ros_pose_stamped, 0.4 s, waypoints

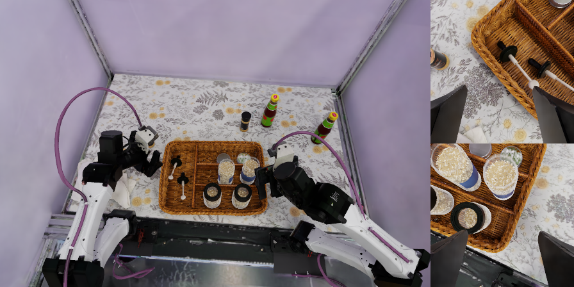R 156 -165 220, 68 33 -66, 41 -91 -4, 81. L 232 232 171, 63 -52 -58, -63 -77 1, 75. Camera -156 2 990, 49 2 -87, 6 -100 2
right_pose: {position: {x: 0.1559, y: -0.1647, z: 0.2196}, orientation: {x: -0.891, y: -0.184, z: -0.402, w: 0.103}}
right_gripper: {position: 0.0811}
left_pose: {position: {x: 0.2317, y: 0.2317, z: 0.1707}, orientation: {x: 0.837, y: -0.298, z: 0.431, w: 0.157}}
left_gripper: {position: 0.0754}

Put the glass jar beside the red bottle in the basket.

right_pose: {position: {x: 0.1547, y: -0.1629, z: 0.2225}, orientation: {x: -0.890, y: -0.193, z: -0.398, w: 0.108}}
right_gripper: {position: 0.0824}
left_pose: {position: {x: 0.2318, y: 0.2315, z: 0.1710}, orientation: {x: 0.837, y: -0.298, z: 0.431, w: 0.157}}
left_gripper: {position: 0.0760}
